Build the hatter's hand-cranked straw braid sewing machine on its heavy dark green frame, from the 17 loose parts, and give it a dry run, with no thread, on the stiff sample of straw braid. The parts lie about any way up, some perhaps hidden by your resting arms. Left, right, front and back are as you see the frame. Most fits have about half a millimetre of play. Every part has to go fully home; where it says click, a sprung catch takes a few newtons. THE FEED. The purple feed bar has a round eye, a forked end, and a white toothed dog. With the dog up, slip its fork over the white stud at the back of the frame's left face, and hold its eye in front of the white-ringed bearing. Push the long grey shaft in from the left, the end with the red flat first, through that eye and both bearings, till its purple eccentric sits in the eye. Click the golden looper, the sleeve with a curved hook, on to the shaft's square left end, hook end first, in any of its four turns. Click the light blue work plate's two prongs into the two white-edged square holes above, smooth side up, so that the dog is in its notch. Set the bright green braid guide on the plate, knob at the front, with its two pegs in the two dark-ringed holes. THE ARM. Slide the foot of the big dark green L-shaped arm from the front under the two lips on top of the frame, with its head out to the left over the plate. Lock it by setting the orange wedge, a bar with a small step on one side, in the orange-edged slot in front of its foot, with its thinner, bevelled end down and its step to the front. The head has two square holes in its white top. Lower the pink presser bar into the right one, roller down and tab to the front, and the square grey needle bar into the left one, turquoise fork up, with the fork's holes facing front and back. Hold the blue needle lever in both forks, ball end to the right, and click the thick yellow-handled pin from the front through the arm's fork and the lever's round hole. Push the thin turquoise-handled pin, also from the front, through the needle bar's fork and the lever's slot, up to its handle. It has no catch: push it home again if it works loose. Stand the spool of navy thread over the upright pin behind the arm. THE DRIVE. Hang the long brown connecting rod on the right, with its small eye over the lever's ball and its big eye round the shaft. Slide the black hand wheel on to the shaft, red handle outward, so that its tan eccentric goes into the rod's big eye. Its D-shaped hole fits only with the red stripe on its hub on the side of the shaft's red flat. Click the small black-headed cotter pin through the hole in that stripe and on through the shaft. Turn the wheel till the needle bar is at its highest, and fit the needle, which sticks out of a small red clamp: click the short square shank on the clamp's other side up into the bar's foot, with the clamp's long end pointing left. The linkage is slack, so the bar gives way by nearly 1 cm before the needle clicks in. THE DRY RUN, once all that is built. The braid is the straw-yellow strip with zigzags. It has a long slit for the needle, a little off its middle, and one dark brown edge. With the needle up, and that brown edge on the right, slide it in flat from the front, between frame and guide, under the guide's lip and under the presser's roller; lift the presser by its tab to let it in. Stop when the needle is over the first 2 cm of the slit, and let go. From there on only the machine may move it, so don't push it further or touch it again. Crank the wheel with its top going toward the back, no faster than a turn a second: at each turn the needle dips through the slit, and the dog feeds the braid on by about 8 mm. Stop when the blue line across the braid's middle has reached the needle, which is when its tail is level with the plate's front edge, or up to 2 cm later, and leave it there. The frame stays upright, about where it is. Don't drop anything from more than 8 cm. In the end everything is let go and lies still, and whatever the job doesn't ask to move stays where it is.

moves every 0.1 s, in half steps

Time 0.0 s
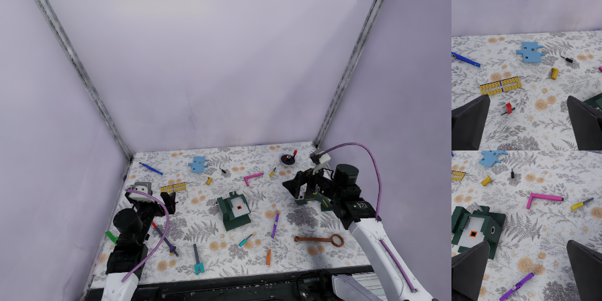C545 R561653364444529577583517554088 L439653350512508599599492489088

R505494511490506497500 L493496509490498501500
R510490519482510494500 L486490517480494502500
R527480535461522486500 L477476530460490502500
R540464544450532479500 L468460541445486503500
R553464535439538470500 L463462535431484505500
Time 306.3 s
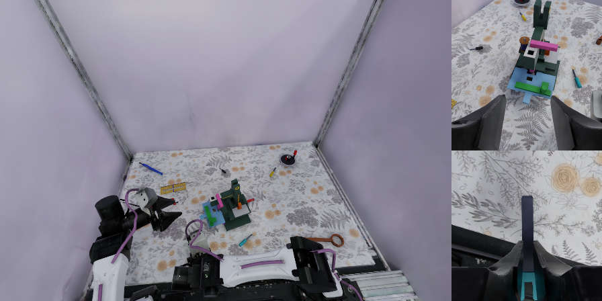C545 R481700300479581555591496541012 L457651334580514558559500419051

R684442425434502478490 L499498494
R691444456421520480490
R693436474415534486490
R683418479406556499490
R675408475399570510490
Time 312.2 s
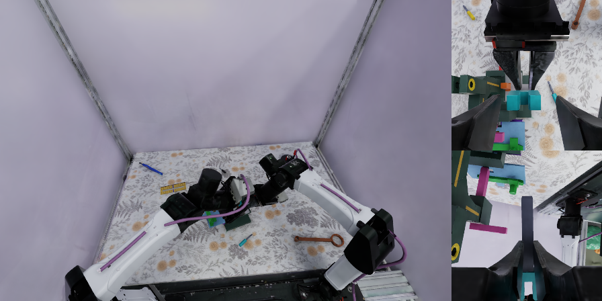C545 R514666340446584494534515407012 L512653337578552535532514406062

L503506510
L501506510
L501504506
hold
hold
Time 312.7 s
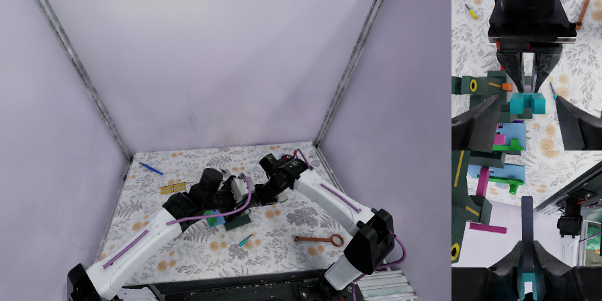C545 R514666340446584494534515407012 L513654338577552536534514407062

hold
L500500500500500500460
L498500500500500500460
L498500500500500500460
L498500500500500500467
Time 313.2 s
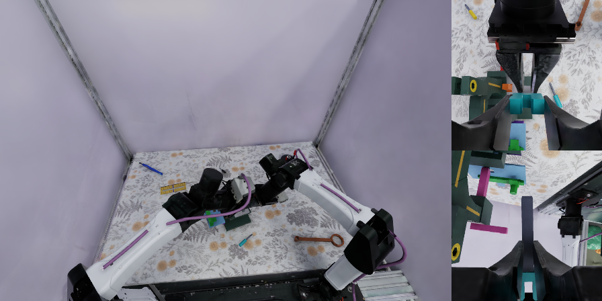C545 R514666340446584494534515407012 L513654338578552536534513407034

L498500500500498500466
L498500500500498500466
hold
hold
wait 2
R500498498498500500540
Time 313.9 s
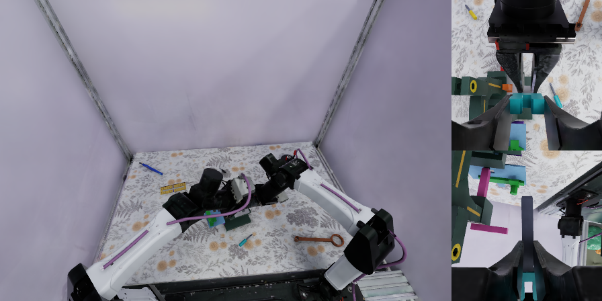C545 R514666340446584494534515407014 L513654338578552536534513407034

R500498498498500500540
R500498498498500500535
L502492498
R506492499 L502492498
R512484501 L502492496
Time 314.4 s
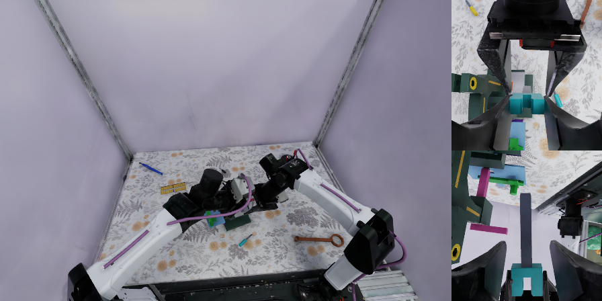C545 R515666340446584494534515407050 L512655338577553537536513407034

R518474502 L502492498
R520464504 L502492498
R522460502 L502492498
R522460496 L502492498
R537450491514486505500 L502492498
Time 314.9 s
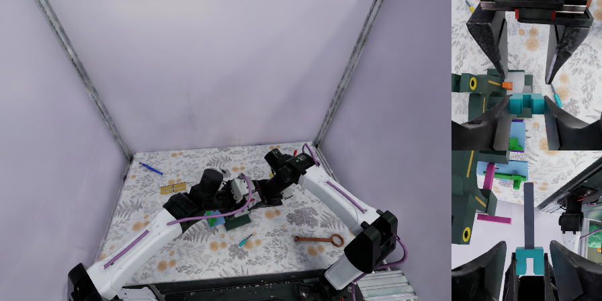C545 R518661341446584495533516407050 L512655338577553537536513407034

R549442487527476511500 L502492498
R550456479559456518500 L500488504
R543474474586438522500 L495482508
R521506470609426520500 L493474513500502502490
R504528484621420520500 L492470519
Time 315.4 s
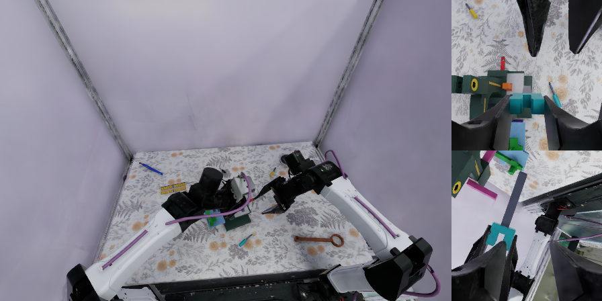C545 R528656335438578510552550431050 L513651338578552536535513407034

R487532509633422517500 L490476523497500506490
R478528524641424515500 L487492527495500510490
R467518535645430514500 L483502527493498511490
R462506539648436512500 L484502525493500511490
R456494542642444511500 L482498522493500509490
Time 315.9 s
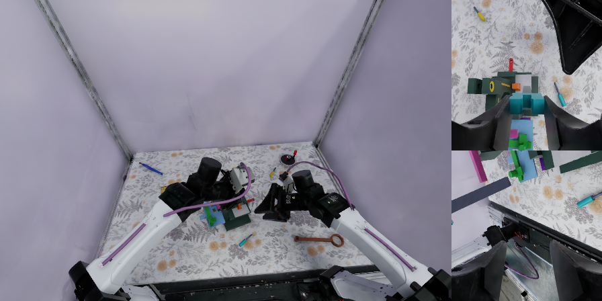C545 R528665334424557531562579504050 L511646342576553537535514407034

R454484544636452509500 L482496522493500509490
R456474544624462510500 L482498522493500509490
R456470540616468509500 L480500522491500509490
R462466537604476508500 L480502522491500509490
R465464533598482509500 L478502520491500509490
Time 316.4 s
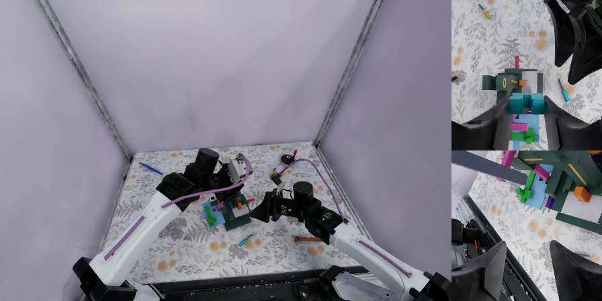C545 R522667337414533539551560562050 L509641345575556536535513407034

R469462529586488508500 L478502518491500509490
R471462525575490509500 L478502518491500509490
R476462524566494508500 L476504518491500509490
R480464522557498509500 L476506518489500509490
R482472518550500507500 L474508518489502509490
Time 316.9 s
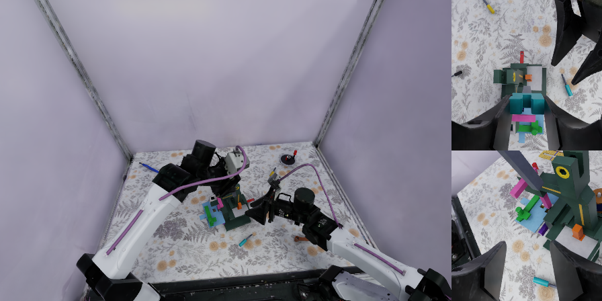C545 R518663339410516541544536583050 L506638347573559536536512407034

R482478516546500506500 L474508518489502509490
R482478516544500506500 L472508515489502509490
R484480517542502506500 L471510513487502509490
R482484516540502506500 L464508515487500511490
R483486514539502508500 L458510516485500511490
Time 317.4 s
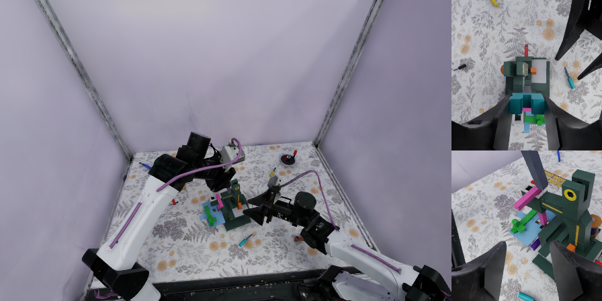C545 R516660340409505540541519589050 L501635350570562534536511407034

R483486514539504508500 L442512519481500512490
R483486512541504508500 L426516517475500514490
R485482513537504508500 L422526515473502511490
R487480511535504507500 L427538505471502511490
R491484511526506506500 L453548491475506508490
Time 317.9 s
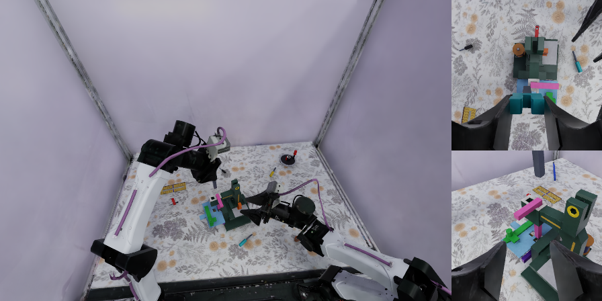C545 R513659340408496539539503592050 L488635355566568532539505408034

R493490509518506506500 L477542486482506504490
R495496510512506505500 L493532489486506501490
R497500512508506503500 L497528492488506501490
R497504512506506503500 L497516494492504499490
R495506510504506502500 L495516493492504499490
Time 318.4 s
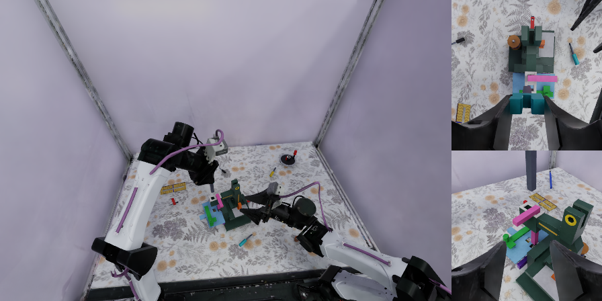C545 R513657340409492540540499592050 L487637354566570528537502407034

R497504508 L495516493492502501490
R498500504 L495516493492502501490
R500494504 L494516495492502501490
R500494502 L494514497494500501490
L496512500
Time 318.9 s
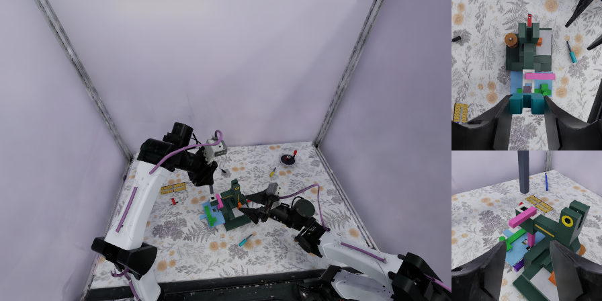C545 R513657341410491542542498591050 L486639354566571526536500407034

L500510500
hold
hold
hold
hold
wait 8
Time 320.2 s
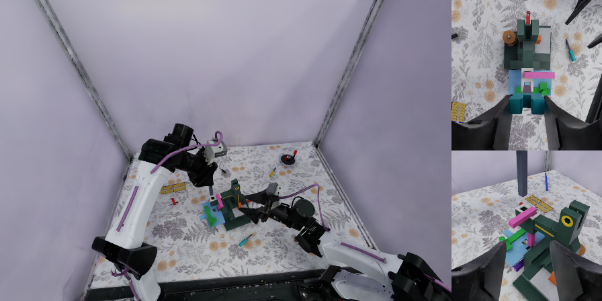C545 R513658341410491542542498591050 L486640353565571525536499407034

hold
hold
hold
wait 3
L498502500
L500506500
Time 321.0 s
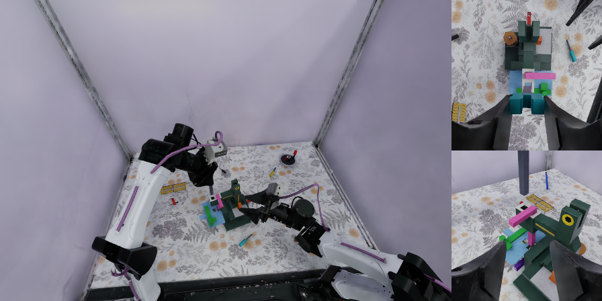C545 R513658341410491542542498591050 L486640354565571525536499407034

L502512498
L502514496500500498490
L502510496
L502504496504500496490
L504494498506500497490
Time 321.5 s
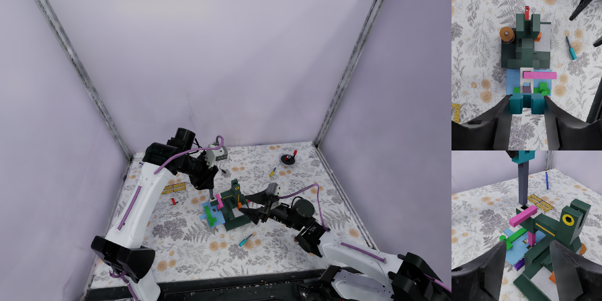C545 R513658341409491542542498591050 L486645354565573523536497407034

L504496496506500497490
L504498496504500496490
L503502494
L504498496
L504496496
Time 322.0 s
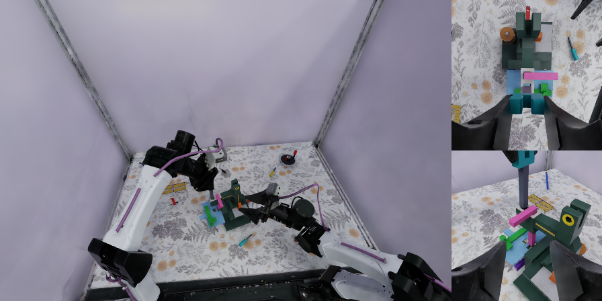C545 R513658341409491542542498591050 L486647354565572524536498407034

L504496498
L504496496
L505494494
L503494494
L503494494
L502494496
L502494496
L502494496
L502494496
L502494496
L502496496
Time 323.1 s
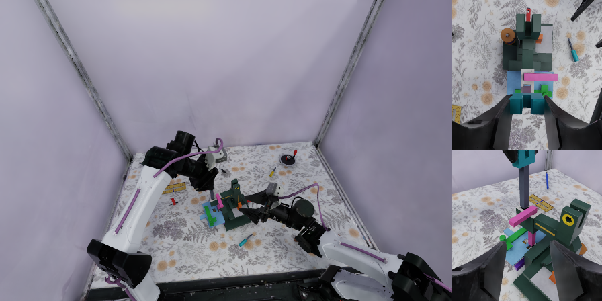C545 R513658341409491542542498591050 L487646354566571525536499407034

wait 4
L500504500
L500508500
L500512502
L500516502
L500512504
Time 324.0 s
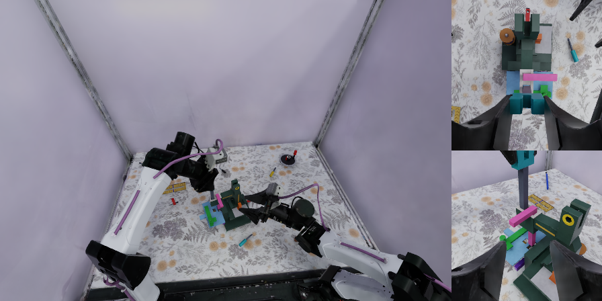C545 R513658341409491542542498591050 L487647353566571525536499407034

L500510504
L500508502
L500508502
L500508502
L500508502
L500508502
L500506502
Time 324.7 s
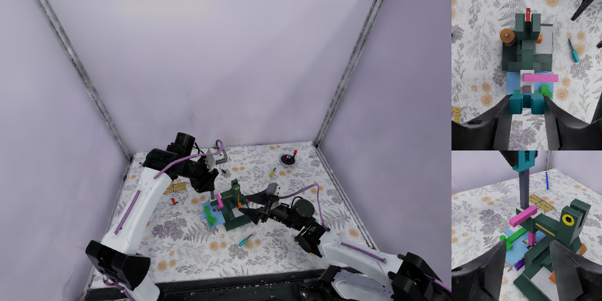C545 R513658341409491542542498591050 L487648354566571525536499407034

L500504500
hold
hold
L500508500500500500509
L500514500
L500516500
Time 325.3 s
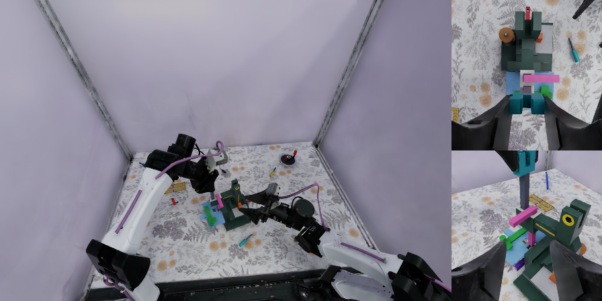C545 R513658341409491542542498591050 L487650354566571524536498407034

L498512500
L498508498
L498506498
L498508498
L498510498
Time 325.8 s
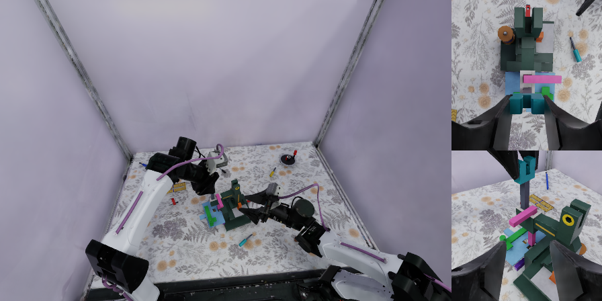C545 R513658341409491542542498591050 L487653354566571524536499407034

L498510500
L498512500
L498512498
L498510498
L498514500
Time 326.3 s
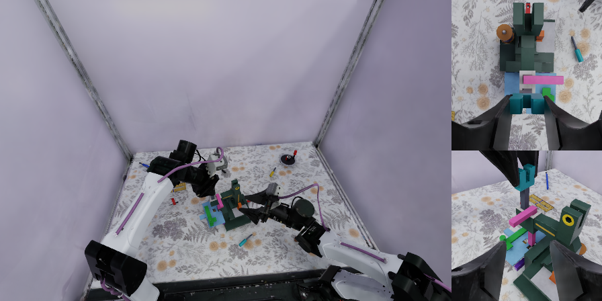C545 R513658341409491542542498591050 L487656354566571525536499407034

L498514500
L498512500
L498514500
L498516500
L498516500
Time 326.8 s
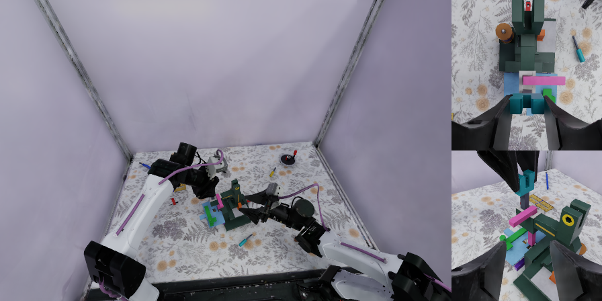C545 R513658341409491542542498591050 L487658354566571525536499407034

L498518500
L498516500
L498514500
L498516500
L498516500
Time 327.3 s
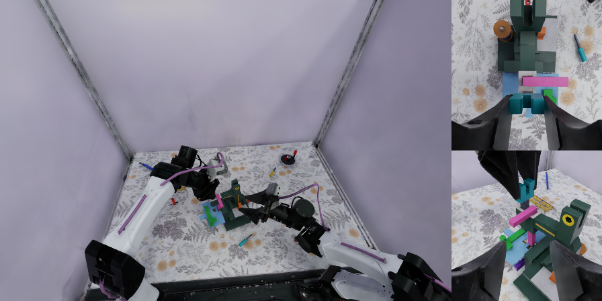C545 R513658341409491542542498591050 L487662354566571525536499407034

L498514500
L498516500
L498514500502500500500
L498512500
L498510500
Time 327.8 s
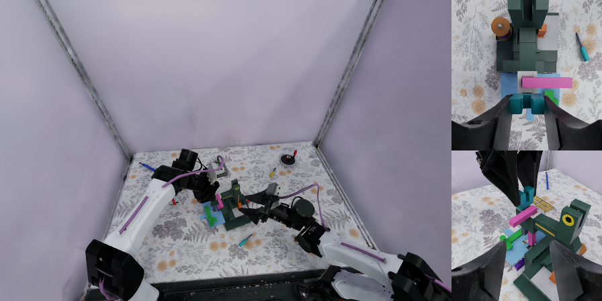C545 R513658341409491542542498591050 L487665354566571524536499407034

L498508500
L498506500
L498508500
L498504500
hold
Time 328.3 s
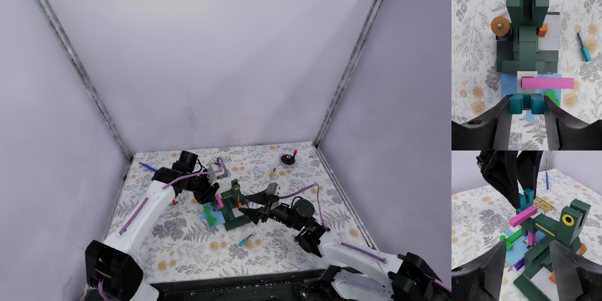C545 R513658341409491542542498591050 L487667354567570525536500407034

hold
hold
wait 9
R498514498497500490500 L500502500500500502533
R495528493496500480500 L500502500500500502533
R490560483490498453500 L500502500500500502525
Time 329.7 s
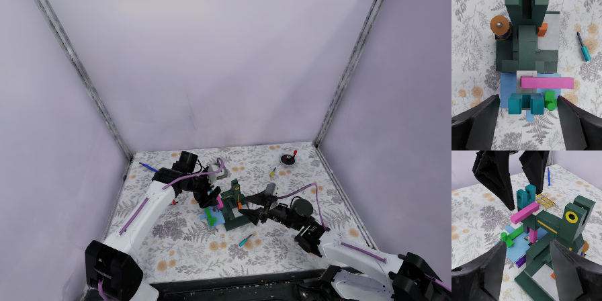C545 R512660340409496540541498591050 L487667353567570525536499407066

R490586475489498429500
R495610463489494405489 L492492499
R506636456491490387489 L486486497
R523652446495478367491 L471470489
R538666441498470351500 L459454486
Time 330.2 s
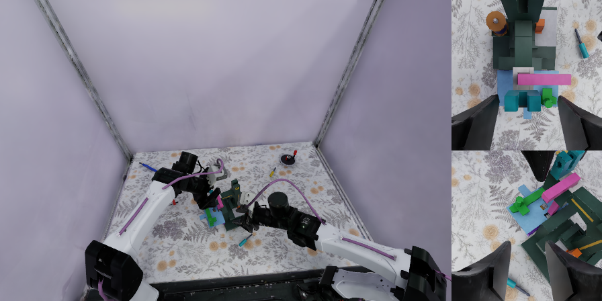C545 R505671332414541531526483595040 L486668352565572523536498407066

R552650439505456344500 L444418493510494475500
R564626438511446344500 L438388498521488448500
R571594449515434347500 L445380489531490423500
R574568459514426349500 L462388478539498409500
R573558475512418356500 L487412471538510415500
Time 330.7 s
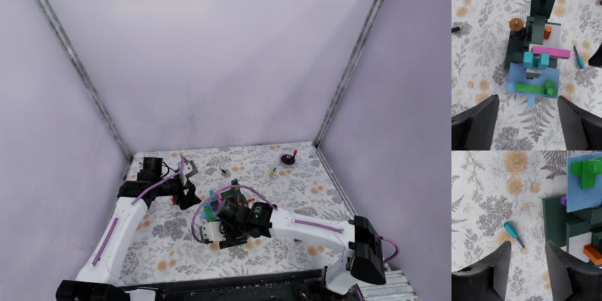C545 R502687323463592514471474592040 L472655349580547538546495411066

R572556487509416362500 L497424470539520427500
R580576500504436392500 L502434476533522447500
R584588508501456422500 L502442478527520464500
R579574512499476450500 L505452486520516478500
R565558510499486468500 L505466492513512487500
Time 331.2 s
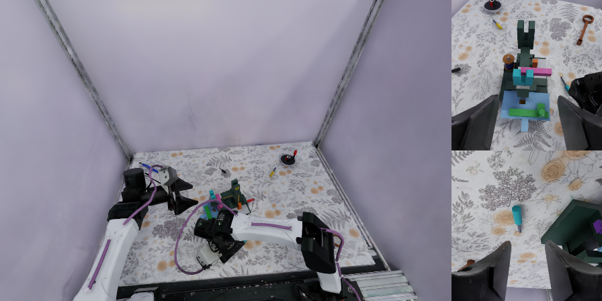C545 R506700322504599512436493576040 L471648345591518537538498408066

R547540509498494478500 L502478496509508493500
R539530508498498482500 L498486498505504494500
R535520507498498484500 L498490500
R538518506498500484500 L496492500
R540518506498500482500 L496494500
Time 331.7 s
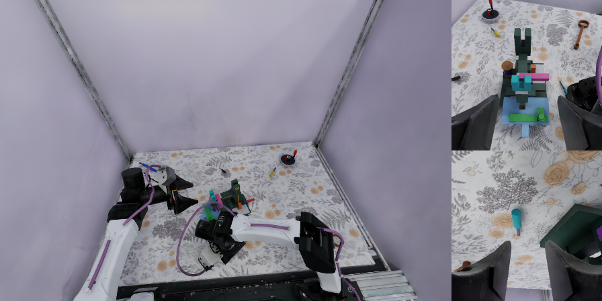C545 R506702322505599513434493575040 L471646345593514535536499407066

R542518504498500482500 L498496500
R538516504498500482500
R530510499497500486500
R518502498499498490500
R510498497
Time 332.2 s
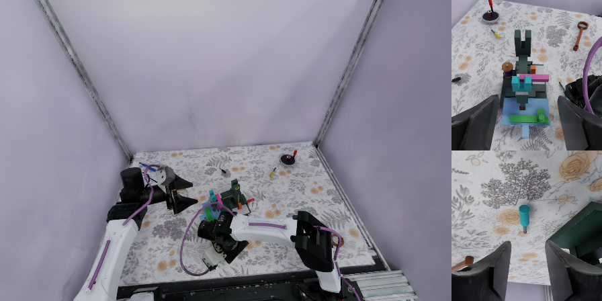C545 R511705323512599512434499575040 L471646345593514535535499406066

R506498497
hold
hold
hold
R496498500
R496498500
R496498500
R496498500
R496498500
R496498500
R496498500
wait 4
R500518504
R503534506
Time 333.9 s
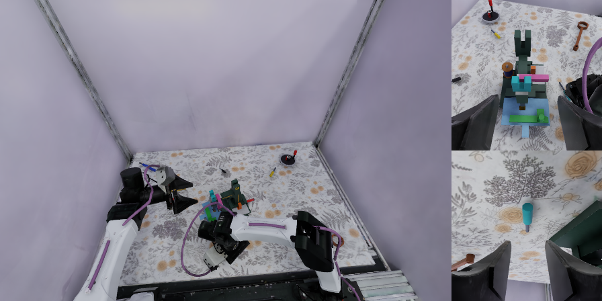C545 R512705323513598512433500575040 L471646345593514535535499406066

R503538506502502502500
R503540506
R497536510
R497536510
R499534510
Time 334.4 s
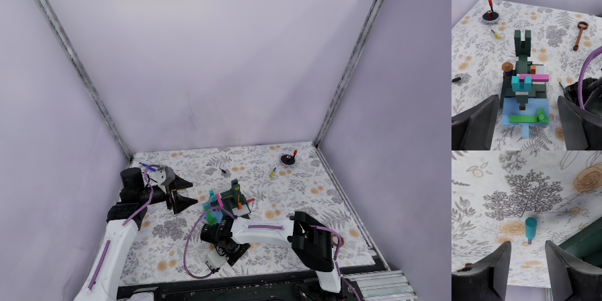C545 R513711323512598513433499575040 L471646345593514535535499406066

R501532512
R503530510
R503530510
R503532510
R505532511
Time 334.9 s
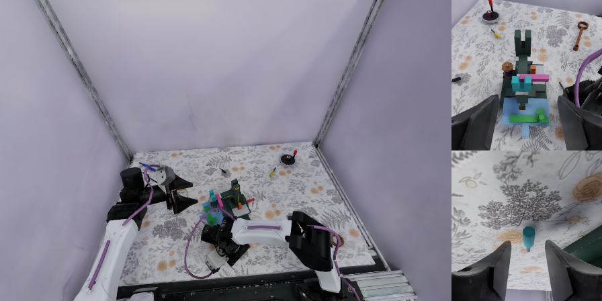C545 R513714323511599513434498575040 L471646345593514535536499407066

R505528509
R505520509
R503516508
R503514506
R505514507
R505514507
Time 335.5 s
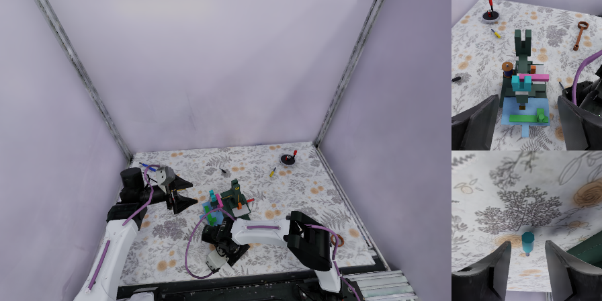C545 R513715324511599513434498575040 L471646345593514535536499407066

R506514505
R504510504
R502504502
hold
hold
hold
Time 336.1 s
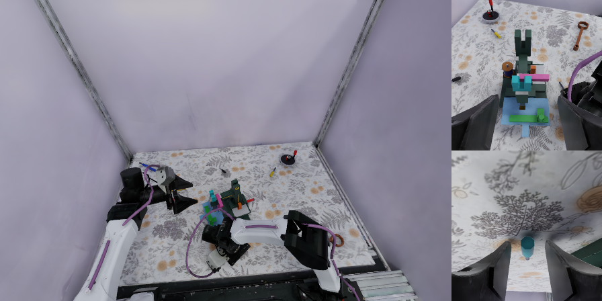C545 R513717325512598513434499575040 L471646345593514535536499407066

R500498498500500500461
R500498498500500500461
R500498498500500500474
R500498500500500500489
R500498498500500500489
R500498498500500500489
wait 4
R500488498
R502476498
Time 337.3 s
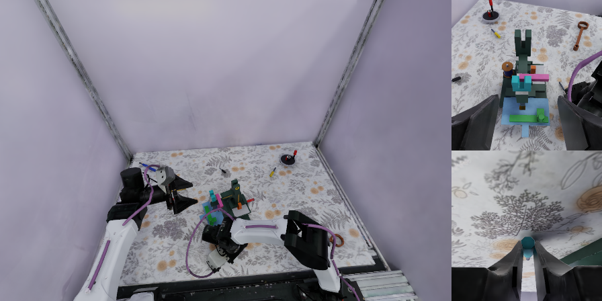C545 R513717325512598513434499575013 L471646345593514535536499407066

R502452500
R500428500
R500378518504498504490
R503338536505496509490
R528314561509492511490
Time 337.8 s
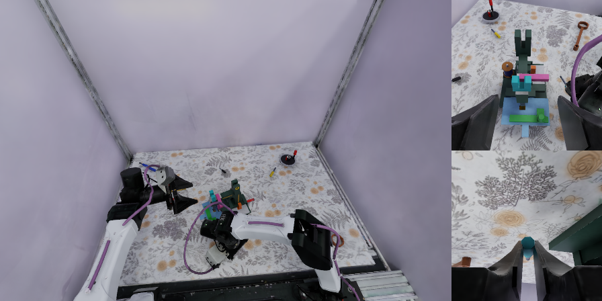C545 R513705327513598513433499575013 L471646345593514535536499407066

R557312580511490511490
R592334593512488505490
R605354600512486501490
R614378607512486499490
R618394610512486497490
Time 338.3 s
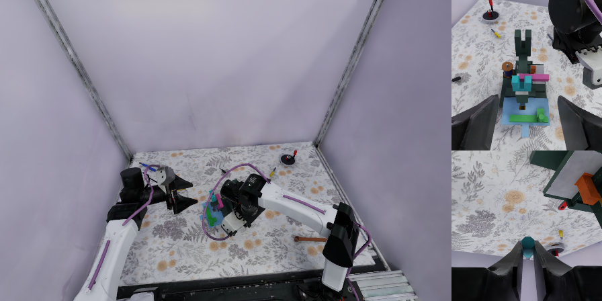C545 R530679346508598519433491574013 L471646345593514535536499407066

R626414610512490497490
R628426611512492497490
R632448609510498497490
R632462607508502497490
R633490601506510499490
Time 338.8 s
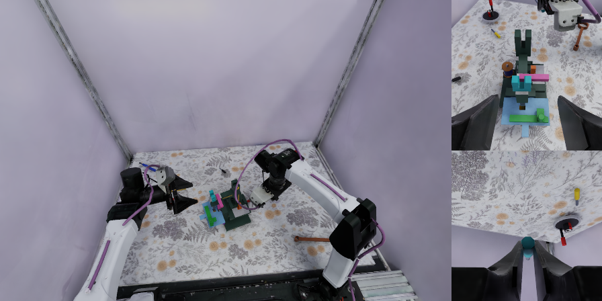C545 R558672367513597520438492578013 L471646345593514535536499407066

R629512601502514498490
R618554594498520500490
R606590590494526501490
R585620576493528505490
R571642561491530507490
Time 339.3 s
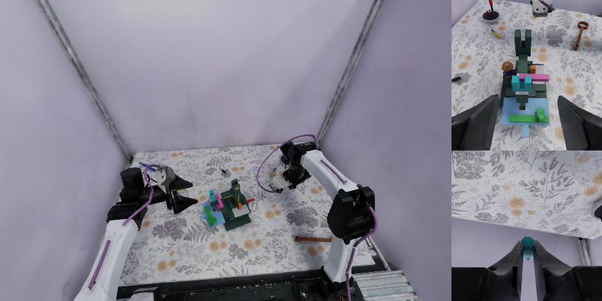C545 R583686381519598511454499589012 L471646345593514535536499407066

R544648542495522508490
R525642535499518510490
R508614525505512509490
R498586524509508509490
R494558526511506509490
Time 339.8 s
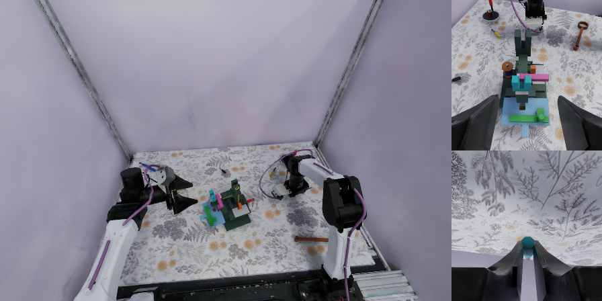C545 R589709382519598504461504592013 L471646345593514535536499407066

R492544523509506507490
R492530519507506507490
R495520514505504507490
R495514508503504506490
R495510506501504506490
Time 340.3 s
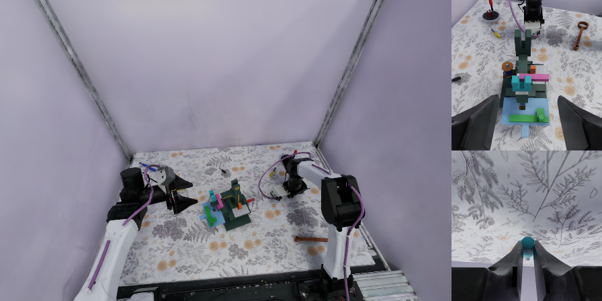C545 R589713384518598507462500592013 L471646345593514535536499407066

R495510506501504506490
R496508504501504506490
R498508504
R498506502
R498506500
